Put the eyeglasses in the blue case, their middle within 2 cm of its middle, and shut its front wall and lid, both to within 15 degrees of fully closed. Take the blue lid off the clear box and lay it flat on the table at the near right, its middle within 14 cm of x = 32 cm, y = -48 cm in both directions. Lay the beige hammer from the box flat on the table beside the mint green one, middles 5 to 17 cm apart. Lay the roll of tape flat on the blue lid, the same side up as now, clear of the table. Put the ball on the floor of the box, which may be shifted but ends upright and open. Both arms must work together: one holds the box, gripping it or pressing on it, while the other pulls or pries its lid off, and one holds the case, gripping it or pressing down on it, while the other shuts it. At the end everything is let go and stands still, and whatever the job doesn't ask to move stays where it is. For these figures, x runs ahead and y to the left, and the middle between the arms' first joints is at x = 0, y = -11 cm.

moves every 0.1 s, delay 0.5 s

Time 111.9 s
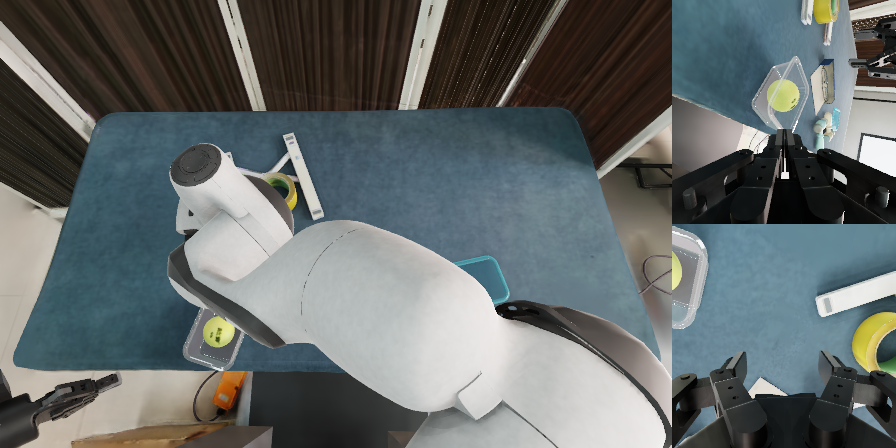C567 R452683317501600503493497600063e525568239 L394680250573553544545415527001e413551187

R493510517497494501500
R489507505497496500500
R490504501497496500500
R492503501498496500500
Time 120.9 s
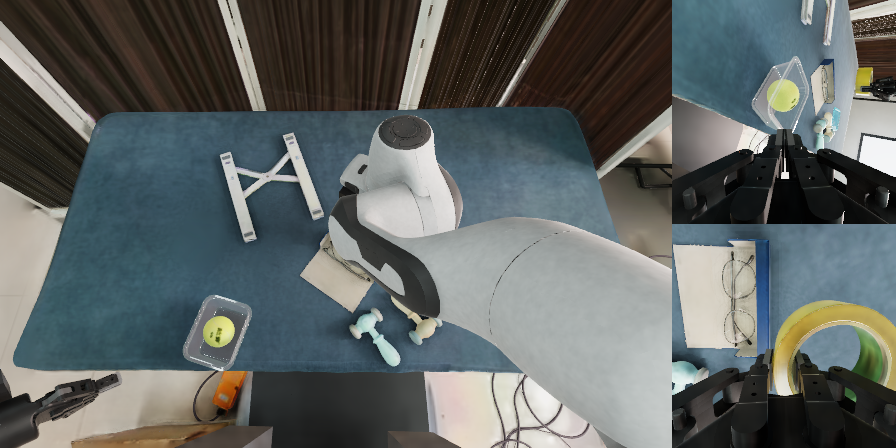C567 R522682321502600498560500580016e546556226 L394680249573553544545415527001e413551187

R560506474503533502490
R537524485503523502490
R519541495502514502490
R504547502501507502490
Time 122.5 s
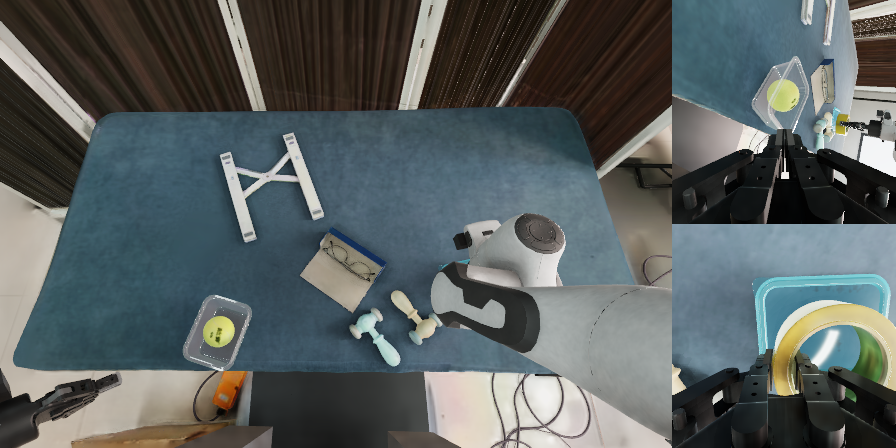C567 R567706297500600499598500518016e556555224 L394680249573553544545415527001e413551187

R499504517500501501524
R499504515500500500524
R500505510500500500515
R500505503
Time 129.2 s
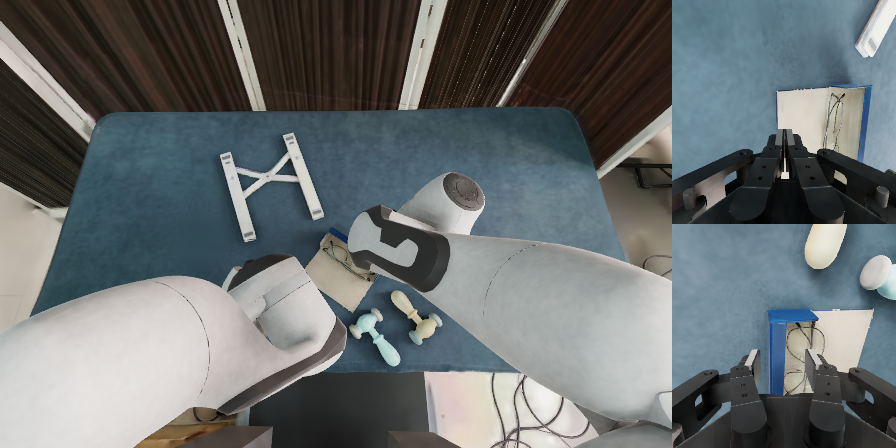C567 R519698316473596504445488417040e546558230 L476700297529586541550450570001e441556226

R501498498
R501508498 L501511503
R501518497 L502523505
R501525497 L503530506
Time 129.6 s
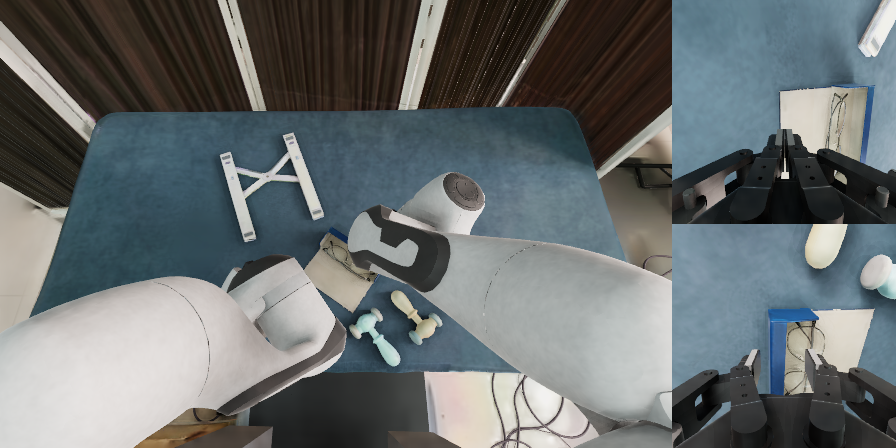C567 R519698316473596504445488417040e546558231 L475700296528587541550450571001e442556226

R501531497 L504535505
R501530498 L504534505
R501527499 L506529506
R501519501 L506522508e522513515
R500513502 L506516509e521511510
R499508503 L507512508
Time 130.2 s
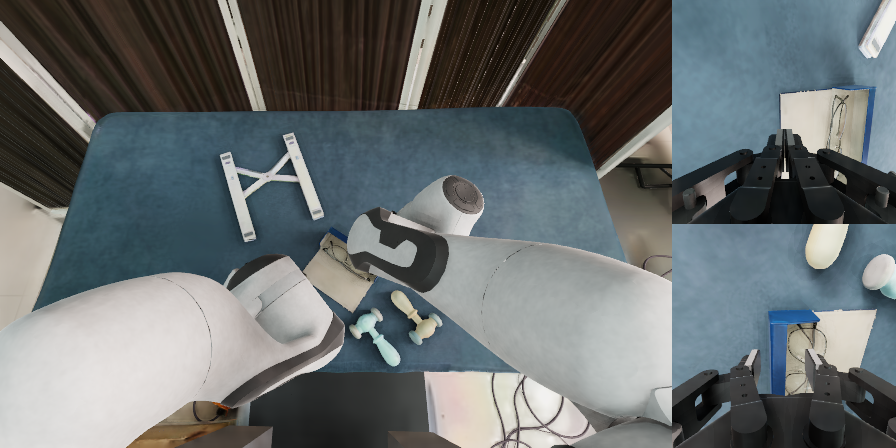C567 R519700315473596505444488418040e546558231 L475703297529586542550449570001e442557228

R499506503 L507510506
R499506503500499501460 L506509506
R499506503500499501460 L504509507
R500506503500499501462 L503509507
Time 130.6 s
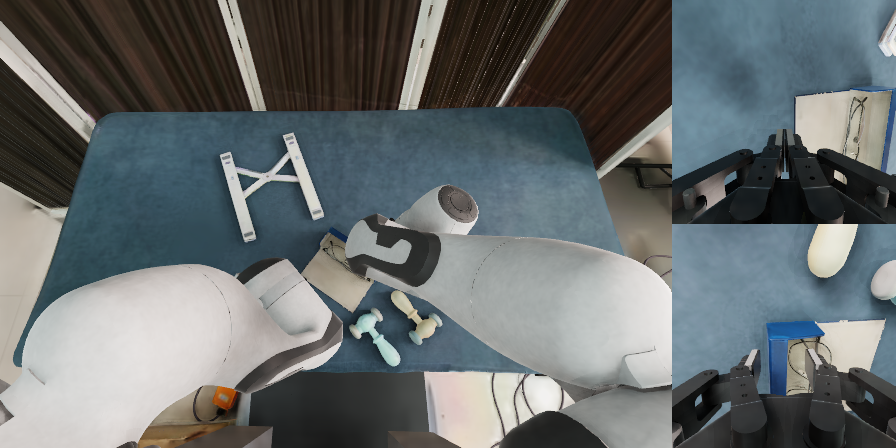C567 R520705314474596504444488418040e546560235 L475709297529586542550449570001e445559232

R500505503500499500476 L503508506
R499505502500499500483 L503507504
R499505502500499500483 L502505502
R499505502500499500483 L502502500
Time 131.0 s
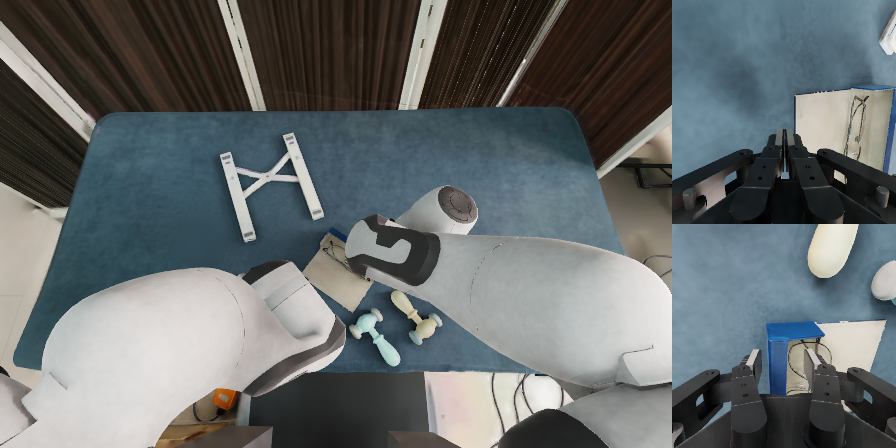C567 R519706314474596504444488418031e546560235 L476710297529586542551449570001e448560232

R499505502
R499505502 L500497500
R499505502 L499496500
R499505502 L499496500
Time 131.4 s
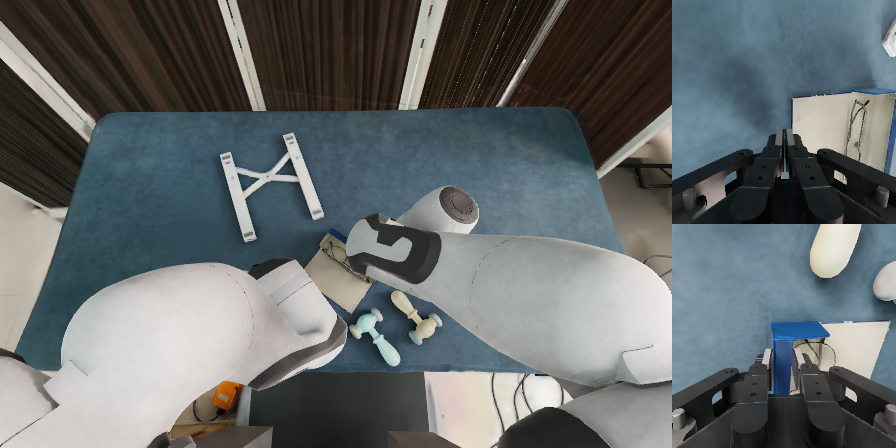C567 R520706315473596504444488418017e546560236 L476712299529586541550450570001e449561234

R499500502 L499496499
R499494502 L499496499
R499489502 L500496499
R499484502 L500496499e504498492
R499479501 L500496499e505498492
R500475499 L500497498
R501476496 L502498496
R503479495 L500499496
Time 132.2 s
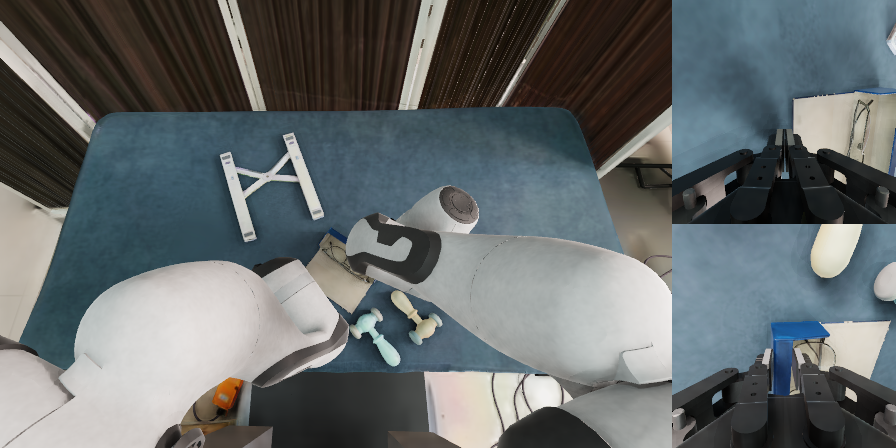C567 R520706315473596505444488418017e546560236 L477713299528587541551450571001e450562234

R504482493 L497500497
R505484493 L497500498
R505485492 L498500499
R505485492
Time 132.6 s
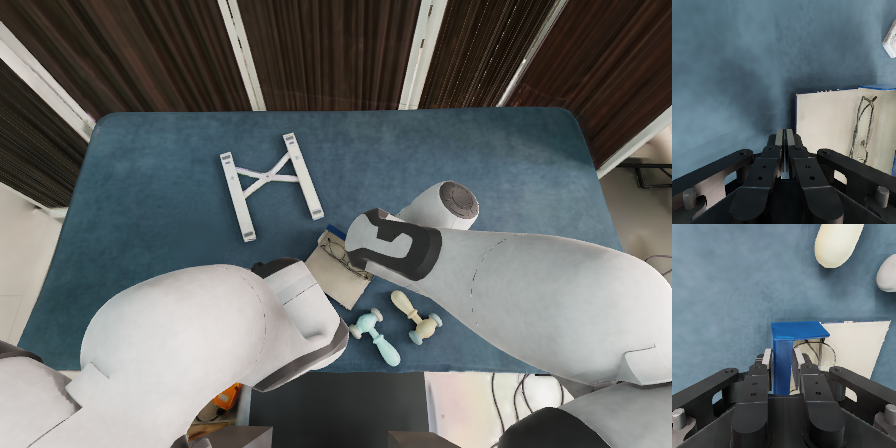C567 R518704317472596505445488417017e546560236 L477712299528587541550450570001e451562233

R504486493
R503489494
R502494494
R501498495
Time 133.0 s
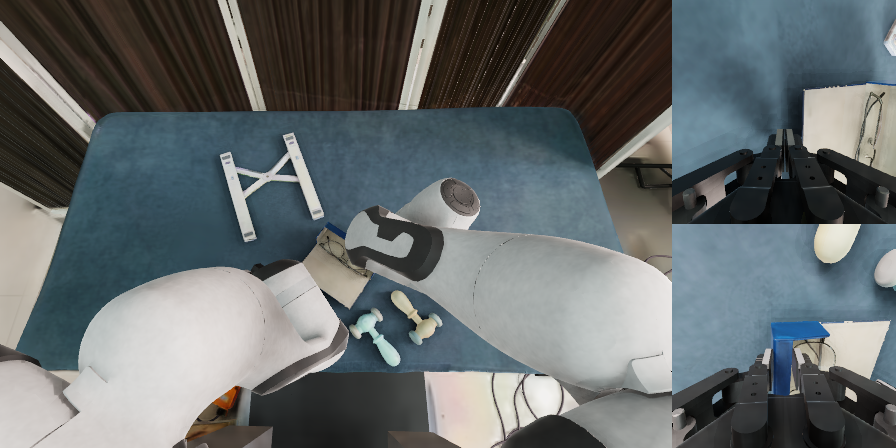C567 R518703317472596505445488417017e546560234 L476712299528587541550450570001e451562233

R500502497
R499503499
R499503501
R499502503
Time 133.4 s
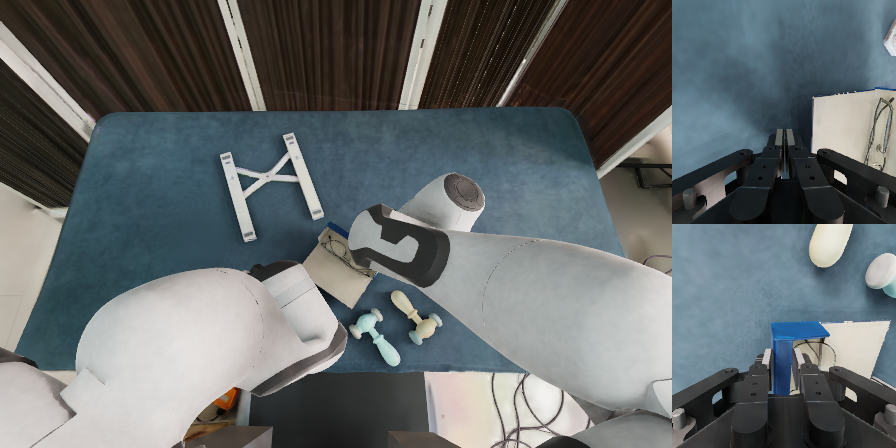C567 R519699316473596504445488417017e546558232 L476712298529586541550450570001e451562233

R500502504
R500502504
R500502504
R500502504
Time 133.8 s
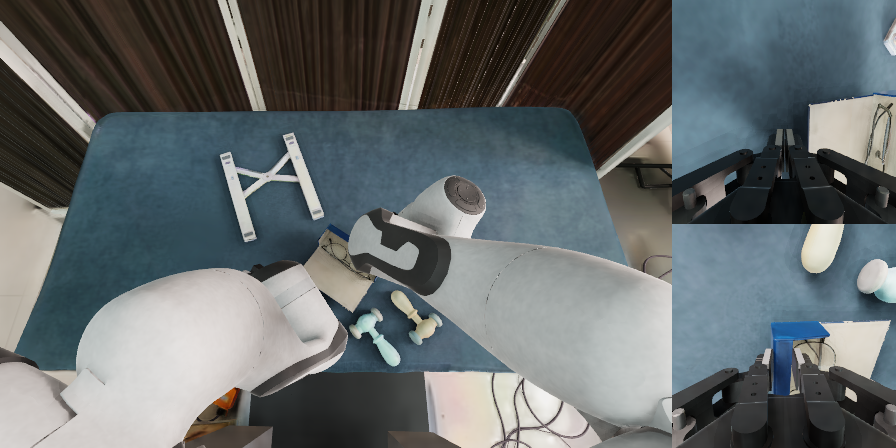C567 R519698314473596504445488418017e546557230 L476712298529586541550450570001e451562232

R499502503
R499502503
R499502503
R499502502
R499502502
R499501502
R499500502
hold
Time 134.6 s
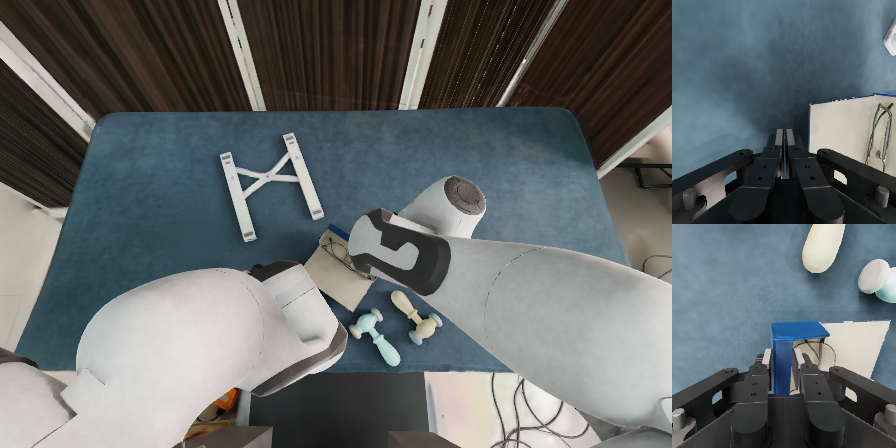C567 R520699315473596504445488418017e546557230 L476712298529586541550450570001e451562232

hold
hold
hold
hold
R500501499 L503501505
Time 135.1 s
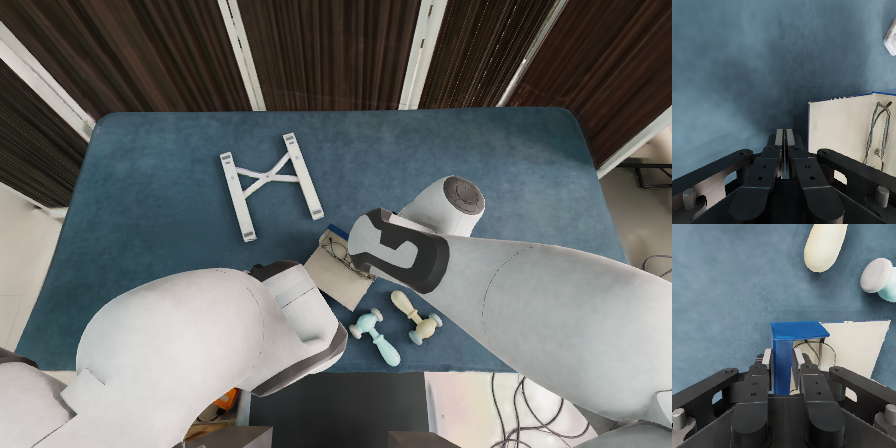C567 R520699315473596504445488418017e546558231 L476712298529586541550450570001e451562232

R500502499 L506501509
R500507499 L507502510
R500513499 L507502509
R500517500 L507504508498500500499
R499519499 L507505508
R498518500 L507504510497500499499e508506506
R496515501 L506503512497499499499e506506507
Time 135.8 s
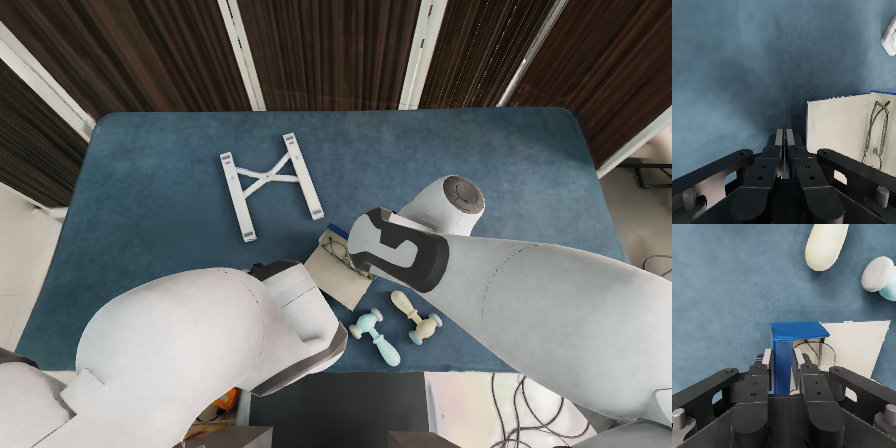C567 R519699315473596504445488418017e546558231 L477711299529586541550449570001e451562232

R496510502 L507500515496499498499
R496507502 L509498516496499498499
R496505501 L511494519495499497499
R496505501 L512490522495499496499
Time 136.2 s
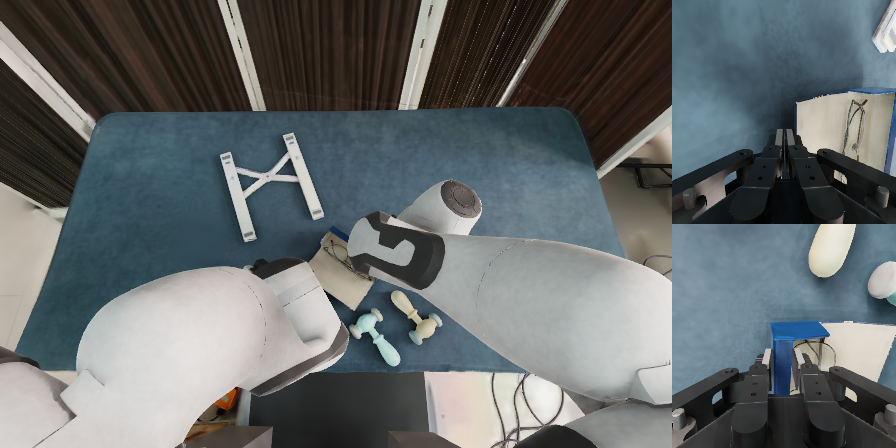C567 R520703315474597504444488418017e546559234 L479710301531586541550448570001e451562232

R496505501501500502514 L507492519497498497499
R496505501501500502510 L501495513
R496505501500500502510 L497499507
R497505500 L497501503
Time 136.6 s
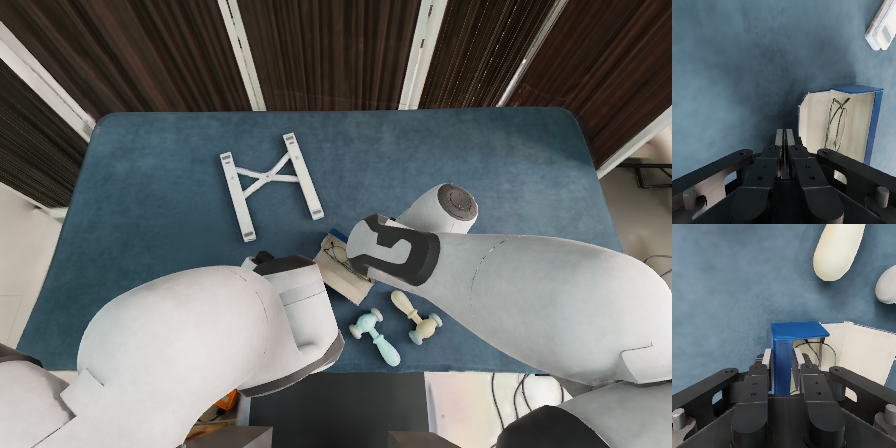C567 R521706315475597504444489418017e546561236 L482708304534586538548449571001e451562233

L498501502
R503498501 L497501503
R504496501 L497501503
R502495500 L497501503
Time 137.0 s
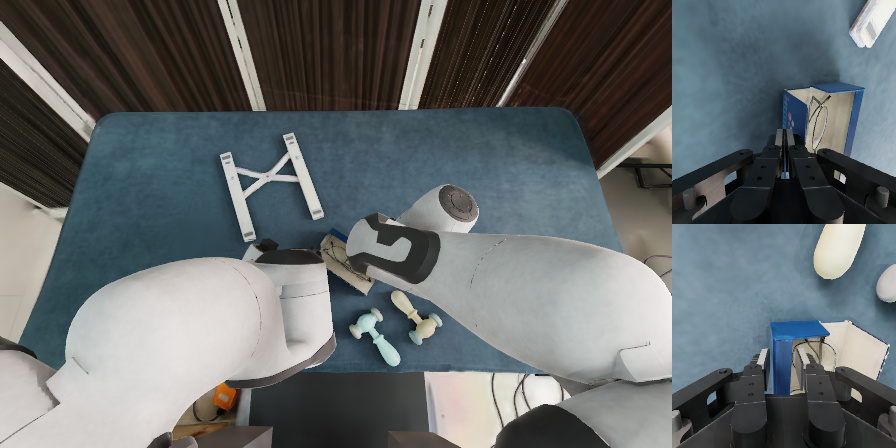C567 R520706315474596504444489418026e546561236 L485706308538585535546449573001e449562234

R500496498 L499501503
R499496497 L500501502
R499496497 L500502501
R500496497 L500502500
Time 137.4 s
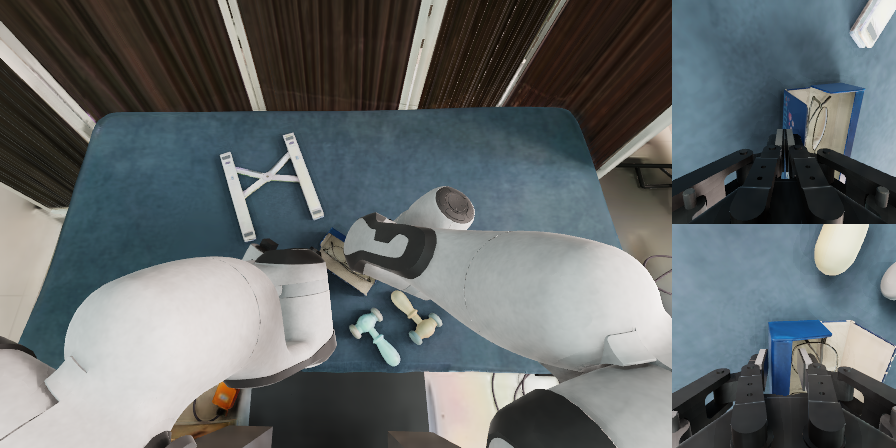C567 R519708315473596504445488418027e546562238 L484706308538586535546450573001e449562234

R501490498497499502500 L500503500
R501483498494498504500 L500503500
R503480501491497506500 L500502500
R506479504490497507500
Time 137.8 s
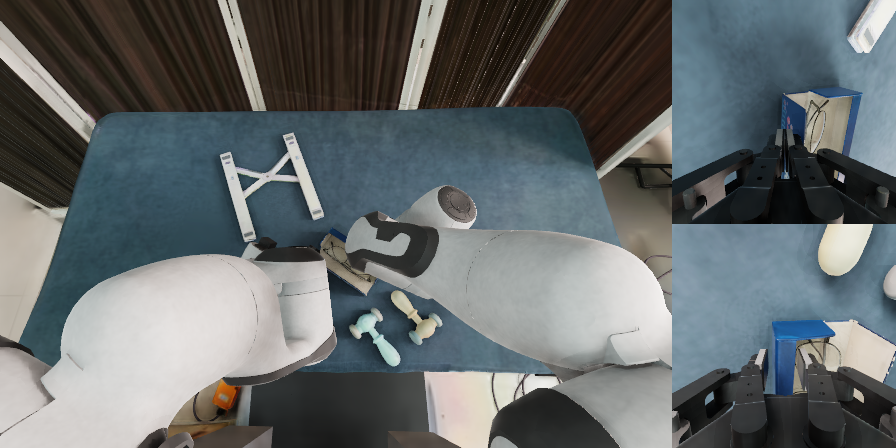C567 R519708316473596504444488418027e546562238 L484705309537586536545450573001e448562235

R508487505491497505500
R508496504493497503500
R507506502495497501485
R506512500497497499485
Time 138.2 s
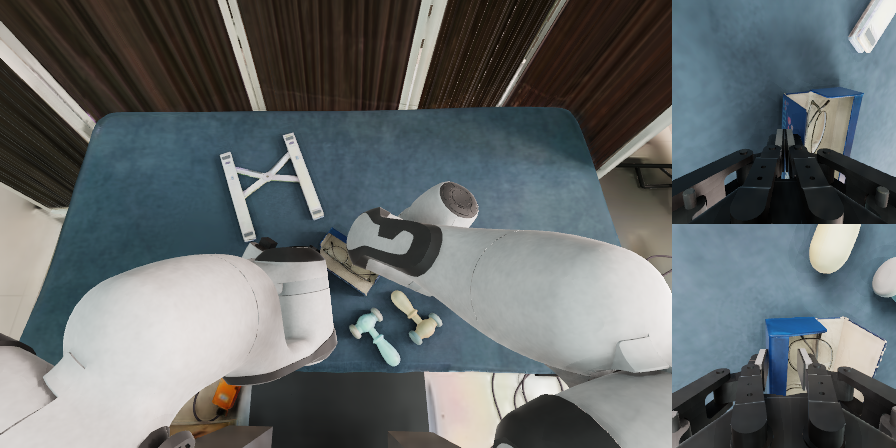C567 R518706315470595500446483418027e547561237 L484706309537586536546450574001e449562235

R505516500498498498475 L501498501
R505518501498498498487 L502497502
R505519502498498498489 L503497503
R506519503 L503496503
